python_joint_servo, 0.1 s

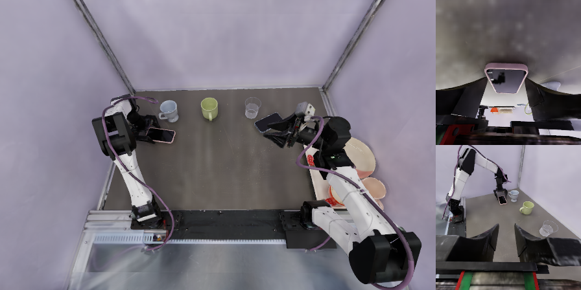R joints 5 52 36 17 -61 0, 259 -136 290, 42 91 -1, 91 -42 0, 38. L joints 18 135 107 -63 7 -63, 424 387 13, 0 -11 -99, 99 -16 2, 90. Camera -110 17 857, 48 4 -87, 1 -100 -4
right.servo_j([0.079, 0.909, 0.621, 0.295, -1.062, -0.008])
right.gripper.move(0.038)
left.servo_j([0.307, 2.352, 1.869, -1.107, 0.122, -1.099])
left.gripper.move(0.090)

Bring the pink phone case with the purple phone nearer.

left.servo_j([0.307, 2.352, 1.869, -1.106, 0.123, -1.096])
left.gripper.move(0.091)
